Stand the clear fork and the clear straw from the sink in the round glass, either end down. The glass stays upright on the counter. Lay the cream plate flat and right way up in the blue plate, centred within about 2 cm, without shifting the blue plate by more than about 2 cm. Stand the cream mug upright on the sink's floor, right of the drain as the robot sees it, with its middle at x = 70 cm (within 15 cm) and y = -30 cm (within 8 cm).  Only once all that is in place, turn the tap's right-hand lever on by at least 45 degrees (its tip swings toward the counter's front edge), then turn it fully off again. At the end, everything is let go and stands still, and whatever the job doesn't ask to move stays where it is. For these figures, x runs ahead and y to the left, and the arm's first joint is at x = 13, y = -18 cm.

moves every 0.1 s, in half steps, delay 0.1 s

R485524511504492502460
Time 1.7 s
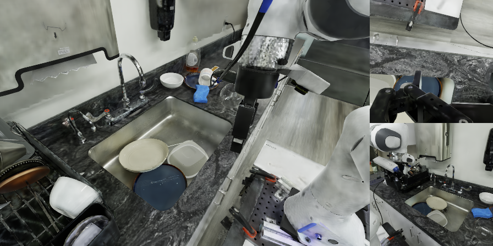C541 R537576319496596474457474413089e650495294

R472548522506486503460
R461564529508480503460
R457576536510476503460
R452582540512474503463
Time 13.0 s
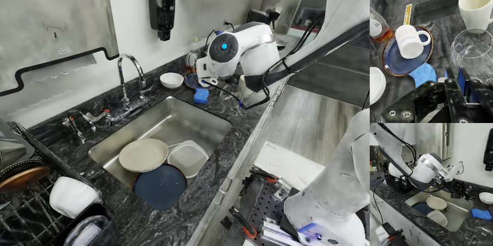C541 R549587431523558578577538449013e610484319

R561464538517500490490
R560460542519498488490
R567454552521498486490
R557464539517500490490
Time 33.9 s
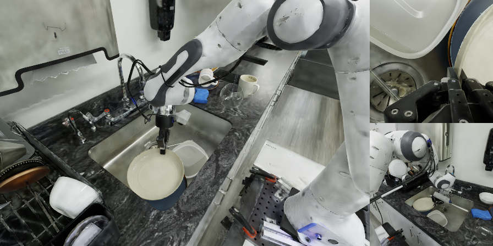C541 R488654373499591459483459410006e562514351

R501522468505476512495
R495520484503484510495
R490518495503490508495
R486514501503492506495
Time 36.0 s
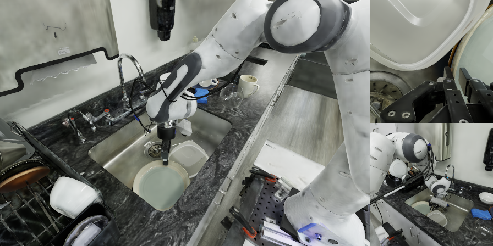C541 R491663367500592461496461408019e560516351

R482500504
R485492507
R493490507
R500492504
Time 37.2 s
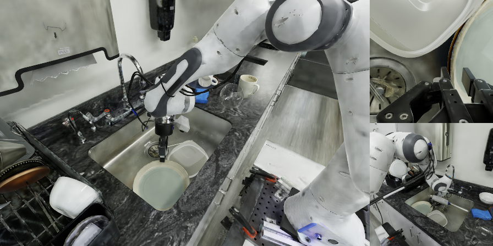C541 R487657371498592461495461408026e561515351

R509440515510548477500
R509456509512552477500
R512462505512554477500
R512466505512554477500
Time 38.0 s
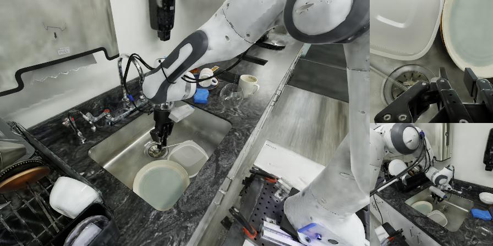C541 R487645377499595470447473419029e563508344

R513480513512556481500
R511484515512558483500
R511486515511558485500
R508490517511558485500
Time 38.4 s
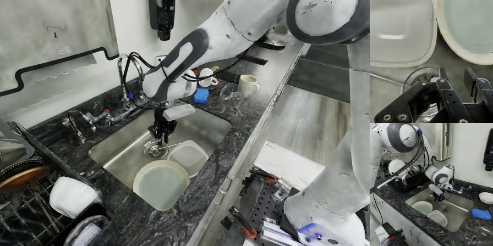C541 R487644380500596473426482436029e563507342

R508492517511558487500
R506494517511558487500
R506496517511558487500
R505498516511560489500
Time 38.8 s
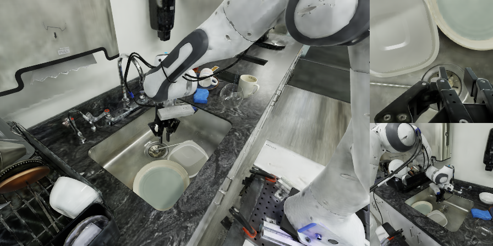C541 R488644383500597477410490457029e563507341

R504500518511560489500
R502504518511560489500
R502506518509560491500
R498510518509560491500
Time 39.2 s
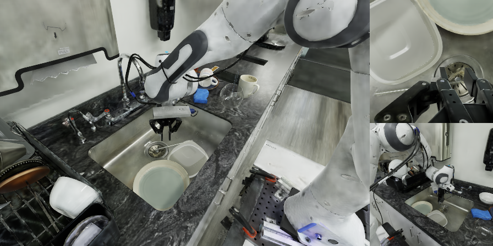C541 R490644387501598480402497482029e562507339

R498514518509560493500
R494516518509562493500
R492516517509562493500
R490516517511562495500
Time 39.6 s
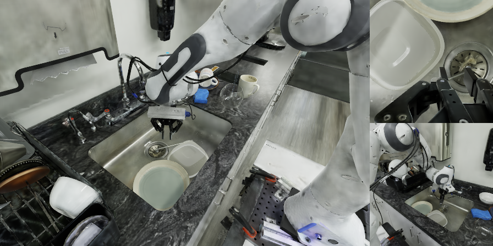C541 R491646390502599483400503509029e560508338

R488516517511562495500
R488516517510562497500
R488518517510562497500
R486520519510562497500
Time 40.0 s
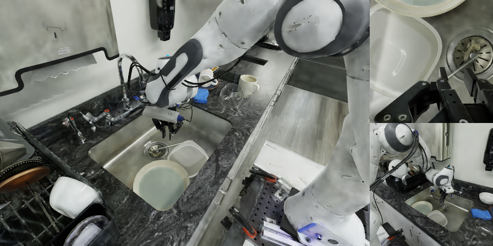C541 R491648393502599487407506536029e558509337

R486520519510562497500
R484522519510562497500
R480524520510562499500
R478526520510562499500
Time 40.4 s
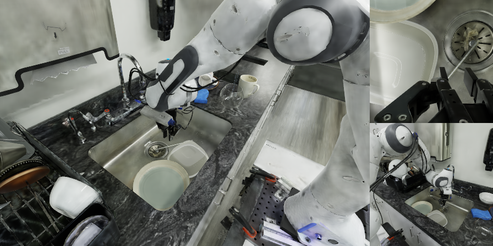C541 R492651395502600491421507560029e555511336

R478526520512562499500
R478526520512558501500
R478522518512552501500
R478518516510546503500
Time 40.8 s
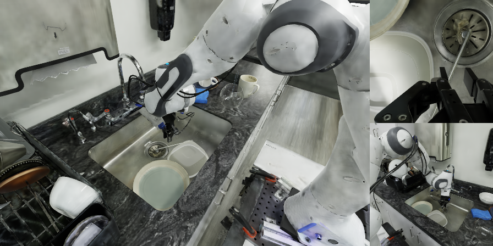C541 R491655397502600494440506579029e552514335

R478516516510542503500
R478514518510542503500
R480512518510542503500
R481510514508534503500
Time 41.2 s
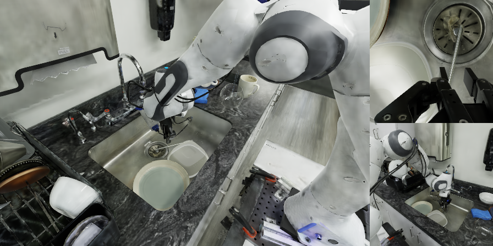C541 R490658399502600497455504589029e549517333

R481504510506524505500
R481500508506516505500
R483496508506512505500
R483494506506510505500
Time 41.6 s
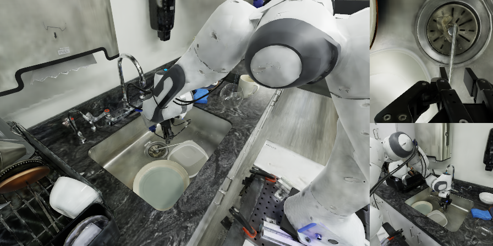C541 R490660400502600498463503593029e548519333

R483494506504510504500
R488496503504508502500
R492498503
hold
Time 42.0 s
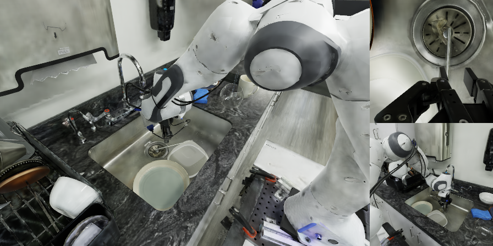C541 R488659400501600500466501594029e547519332

hold
hold
hold
hold
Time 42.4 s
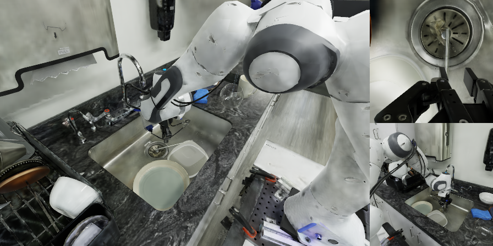C541 R488659401501600500467500594029e547519331

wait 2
R500520498
R500538498
R500550498
R498546498
R496542500
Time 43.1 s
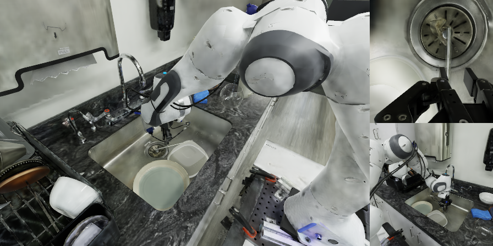C541 R489663400502600501468500595029e545521331

R494534501
R494526503
R494524503
R494520501498496504500
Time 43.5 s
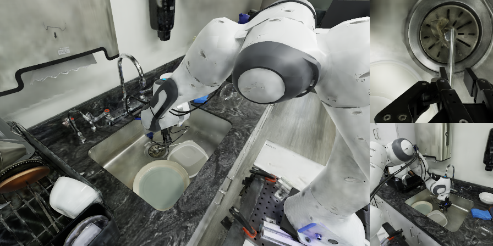C541 R489668400502600501468499595029e543525332

R494520501498496504500
R494520499498496504500
R496518500496496504500
R496514500496496504500
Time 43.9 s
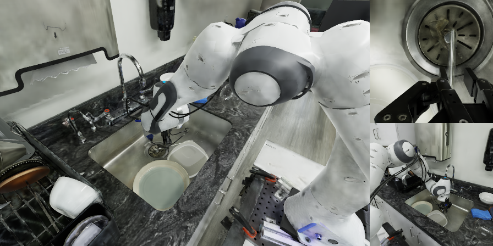C541 R489671400502600501469499595029e543527333

R496508502498496504500
R494504501498494504500
R494502499498494504500
R496502500496494504500
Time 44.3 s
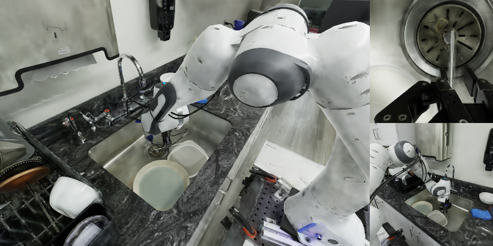C541 R489672401502600501469499595029e542528333

R496504500496494504500
hold
hold
hold
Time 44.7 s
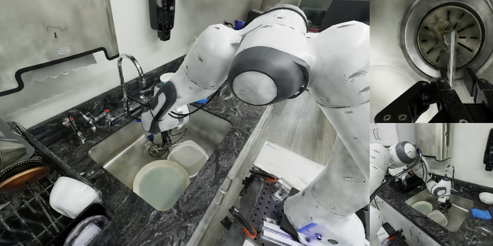C541 R488673401501600500467500595029e543528334

hold
R498498496
hold
hold
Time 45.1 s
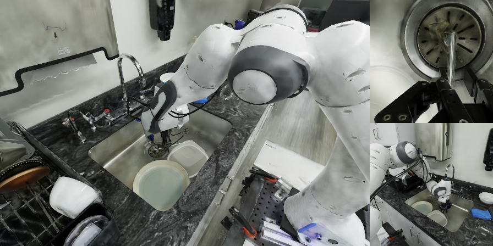C541 R488673401500600499467501594029e543528335

hold
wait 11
R502498498502500498472
R502498498502500498472
R504500498502500498474
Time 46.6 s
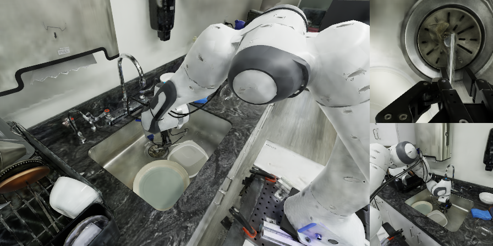C541 R488672400500600500466500594021e543528335

R504500500500502498484
R506502501500502500491
R506502501500502500491
R504500500500502500491
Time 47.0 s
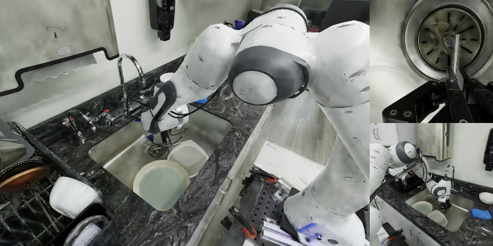C541 R488672400500600500466500594009e543528334

hold
hold
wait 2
R507472511
R514444521
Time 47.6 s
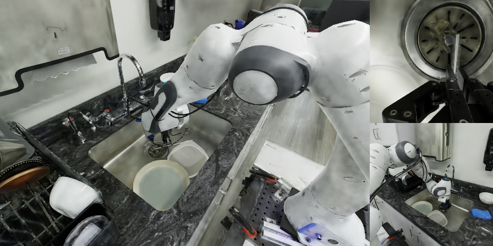C541 R488672401500600500467500594009e543527334

R518402524500494500491
R520370518500486498491
R526370506501468494491
R532382497503454492491
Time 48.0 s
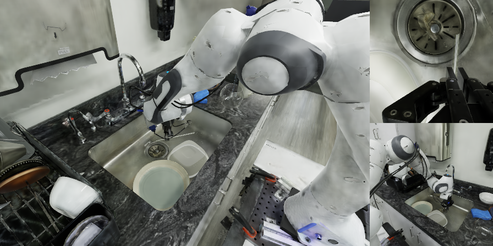C541 R490660406499600503466497594009e547521333

R539406494503446492491
R543424496503442490491
R542436498503440488491
R542440502505438488491
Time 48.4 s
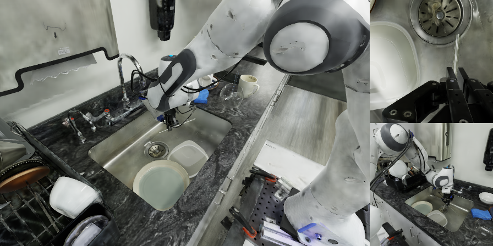C541 R493646407500600506446495584009e554510331

R538442503505438486491
R538442503505438486491
R536440505505438486491
R536440505505438486491
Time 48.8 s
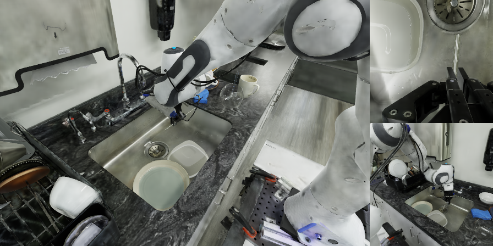C541 R498639408503599510424496565009e560505330

R535440507505438486491
R537438507503438484491
R537438507503438484491
R537438509503440484491
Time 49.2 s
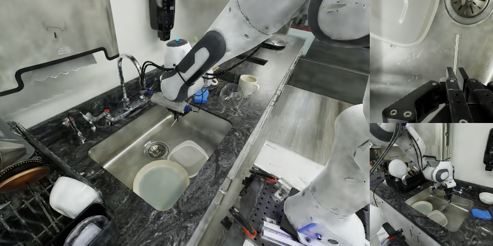C541 R502631409505599514409498542009e566500329

R537438509506440482491
R539438512506440482491
R541438512504440480491
R541438514504440480491
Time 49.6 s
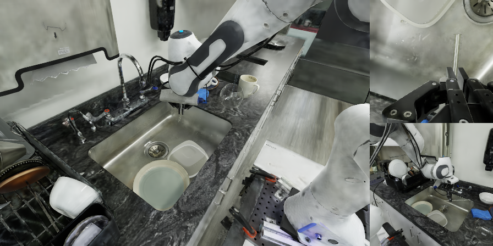C541 R506623411506598519401503515009e572495328

R543438518506440478491
R544438520506440478491
R546438522506442476491
R548438525506442476491
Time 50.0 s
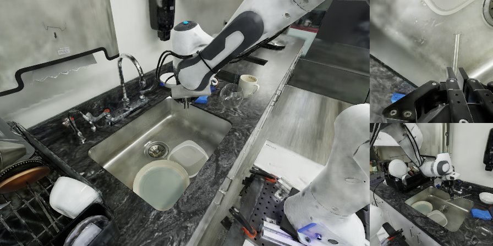C541 R511616413509597524401512488009e579492327

R550438527506442476491
R552438529506442474491
R555436533507444472491
R557436537507444472491
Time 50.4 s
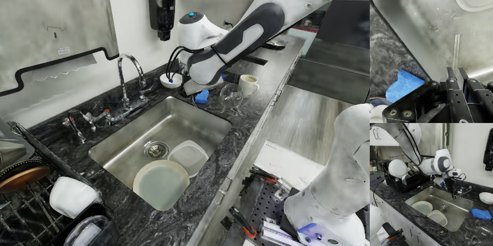C541 R517609416511595529410522463009e586489327

R558436542507444472491
R562436544507446470491
R568438548509446469491
R571436553509448469491
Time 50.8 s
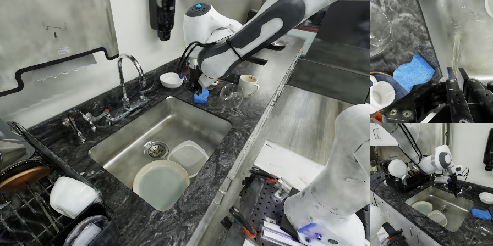C541 R524602420514593535425533442009e594487326

R575438557509448467491
R579436561511448465491
R582438564511450465491
R582440566511454465491
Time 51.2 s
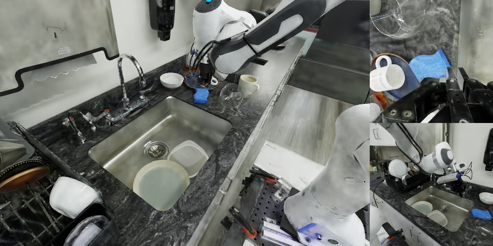C541 R534595427517589543447545428009e601485326

R565450552509466473491
R565450554509466471491
R569448559511464467491
R560456552511470471491
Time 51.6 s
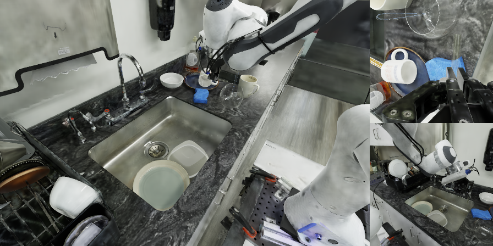C541 R543590433520585550467553422009e607485325

R563454554509468469491
R565452556509466467491
R554456549509472471491
R554456547509474471491
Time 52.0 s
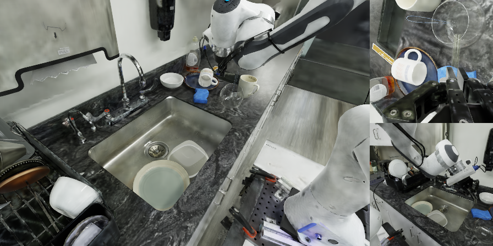C541 R550586439522580556486559420009e610485325

R548456545509474471491
R548458545509476471491
R541462540508480475491
R539462536506482476491
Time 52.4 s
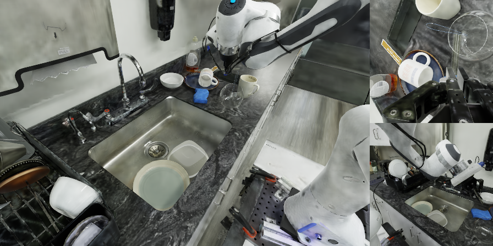C541 R555583443524576560502562421009e613484325

R535464533506484478491
R533464533506486478491
R533466531508486479491
R533466531508486481491
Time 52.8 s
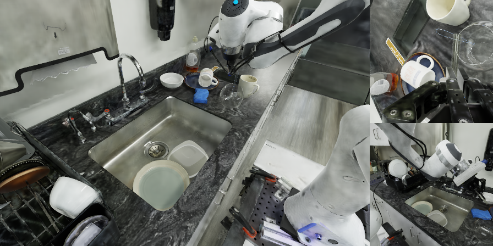C541 R558582445525574563511562422009e614484324

R533466531506486480491
R529466529506488482491
R526468526505492486491
R520472524505494488491
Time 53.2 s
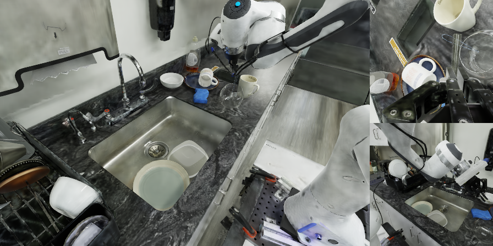C541 R560581446526572565519562424009e615484324

R518474522505496490491
R518474522505496490491
R518474522505496490491
R514476519505498492491
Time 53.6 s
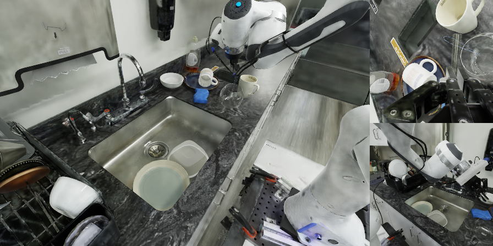C541 R561580447526571566521562424009e615484324

R508480517505500494491
R503486512
R499494508
R498500504
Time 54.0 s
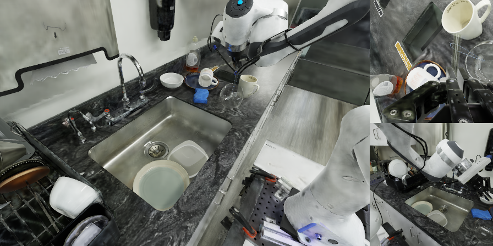C541 R563577449528569567523563426009e616484324

R496502502
R496502502
R496502502
R496502502
R498502500
hold
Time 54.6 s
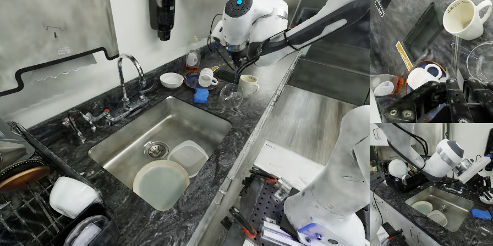C541 R563577449528569567524563426009e616484324

hold
hold
R513492509501490490491
R526484518502480476491
R536478525503472464491
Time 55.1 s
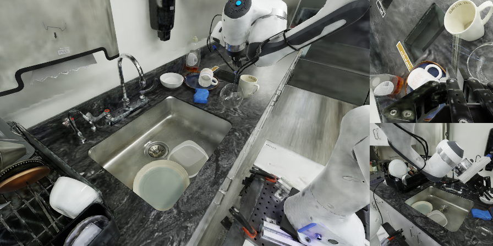C541 R563576450529567568527563427009e615484324

R540476524504470460491
R538476520502470458491
R535478515502468456491
R531482509500470454491
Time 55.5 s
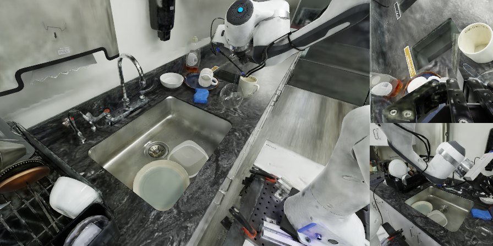C541 R569572455532559574549557434009e616484324

R530484503500470454491
R526486498498472454491
R524486496498472454491
R523486494498474454491
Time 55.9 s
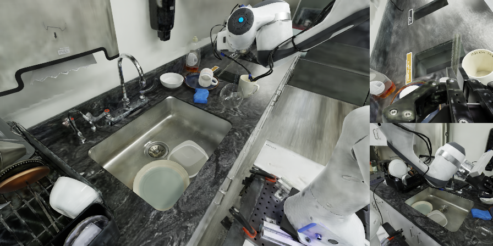C541 R573569458535549580571543443009e616484323

R523488494498474452491
R523494492498476454491
R525500492496478453491
R525514490496480453491
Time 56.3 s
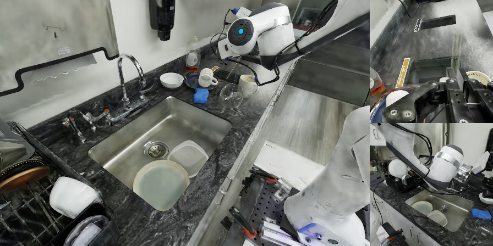C541 R575566460536539585585523453009e616484323

R523526490496482453491
R519556488497486464491
R513582485496490474491
R509584485497494484491
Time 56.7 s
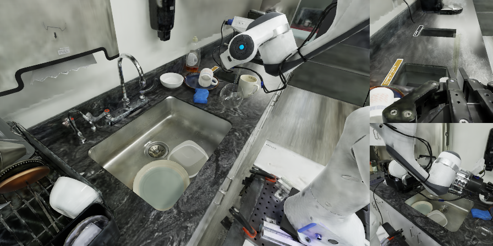C541 R578569459537531588592503460009e614484324

R507590487499498492491
R505590488
R505586488
R503564490
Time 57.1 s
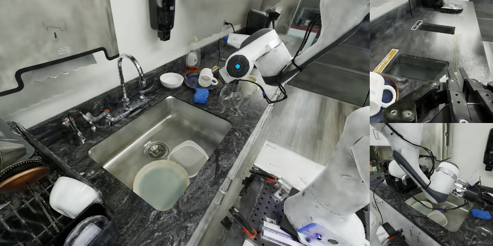C541 R579581458538529588592497462009e606485327

R503556490
R503548492
R503544492499498506491
R501542492499498506491
